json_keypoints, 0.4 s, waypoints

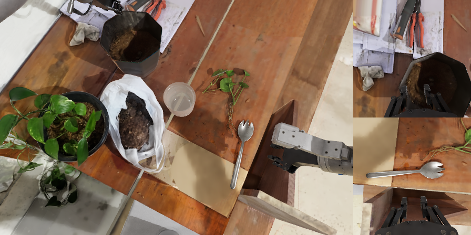R 409 -153 120, 6 48 -88, 100 3 9, 24. L 599 378 222, 44 0 -90, 1 -100 0, 31. Camera 217 48 769, 28 10 -95, 36 -93 0
{"right": {"points": [401.9, -209.9, 225.4, 387.6, -153.5, 118.2, 431.4, -152.1, 122.1]}, "left": {"points": [546.5, 377.5, 329.5, 599.5, 351.8, 221.9, 599.2, 403.3, 221.7]}}

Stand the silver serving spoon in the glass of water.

{"right": {"points": [402.7, -175.8, 230.7, 374.1, -142.5, 116.9, 413.0, -122.6, 121.4]}, "left": {"points": [545.9, 377.3, 328.6, 598.9, 350.5, 221.0, 598.6, 402.8, 220.6]}}
